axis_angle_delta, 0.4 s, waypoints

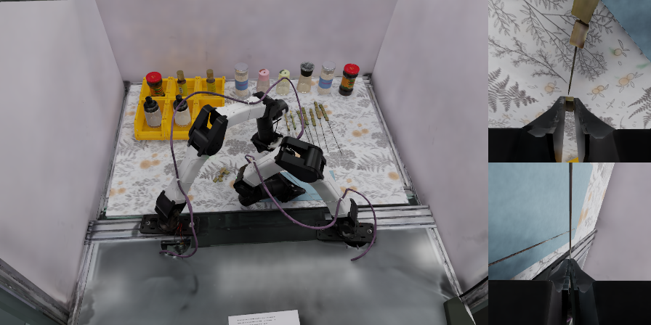R 139 -155 46, 53 -73 -43, 27 -34 90, 1. L 313 -11 49, -13 -14 -98, -76 65 1, 10. Camera -593 17 1155, 61 3 -79, 4 -100 0

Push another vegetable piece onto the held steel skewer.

right position: 0.0 0.0 0.0; rotation: -0.06 0.58 -0.81 0.1; gripper: 0.0
left position: -0.4 -0.6 0.7; rotation: -0.15 -0.05 -0.99 1.3; gripper: 0.7
